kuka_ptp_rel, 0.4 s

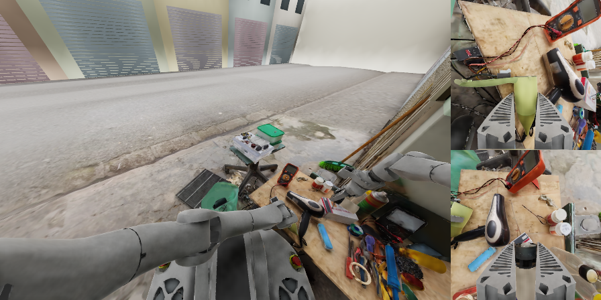R joints 7 -78 -86 -59 35 -20 51, 450 -624 141, 20 7 -98, 61 -79 7, 55. L joints 18 -16 86 -49 -116 -4 40, 361 -344 38, 28 -46 -84, 19 -83 52, 60. Base. Camera 43 24 808, 78 -1 -62, 0 -100 1

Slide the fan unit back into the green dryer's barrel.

R: PTP_REL {A1 8.45, A2 5.69, A3 1.18, A4 -7.28, A5 -1.38, A6 -25.47, A7 3.46}
R: GRIP(48.8)
L: GRIP(54.1)
